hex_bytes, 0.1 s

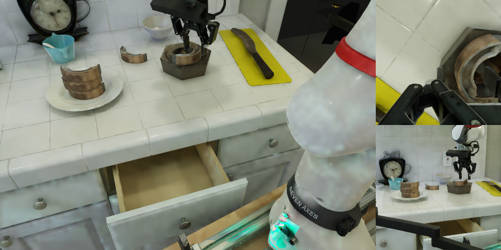R 27 405 755, 6 99 8, -85 1 53, 55. Camera 714, 1 69 73, 100 -1 0

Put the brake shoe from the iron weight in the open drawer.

7FD8037F680080080060D
